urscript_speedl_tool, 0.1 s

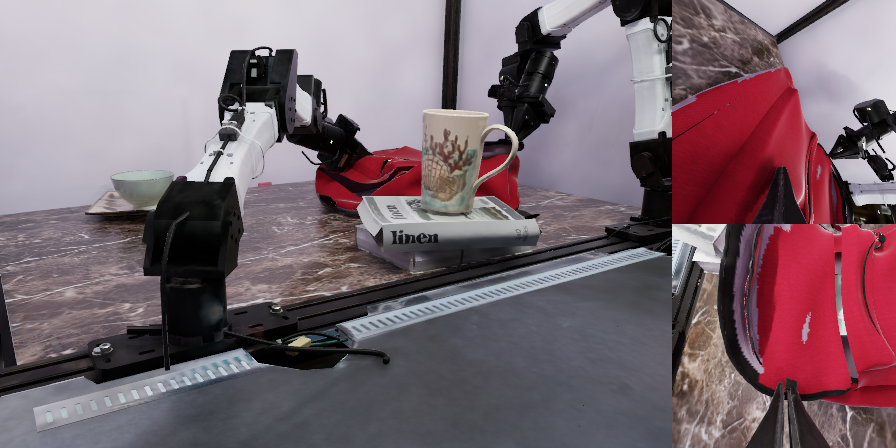R 349 143 1193, -40 83 -38, -64 4 77, 6. L 63 169 1235, 73 33 60, 48 -87 -11, 0. Camera 269, 0 25 97, 100 1 0

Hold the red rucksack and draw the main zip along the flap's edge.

speedl(in_tool([0.008, -0.003, 0.003, -0.01, 0.00, 0.05]), a=5) # right
rq_move(255) # right
speedl(in_tool([-0.003, 0.002, 0.001, 0.00, 0.00, 0.00]), a=5) # left
rq_move(255) # left
